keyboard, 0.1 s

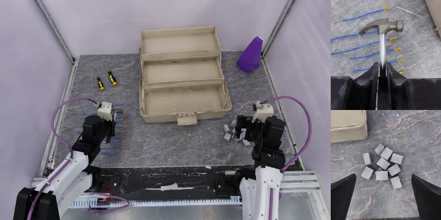R 322 788 374, 3 54 84, 100 -1 -3, 89. L -263 863 438, 17 49 86, 98 1 -20, 11. Camera 943, -2 86 50, 100 2 0

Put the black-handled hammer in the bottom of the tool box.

R> f1 x5 L> d10 r12 w3 i2 e2 j1 x11
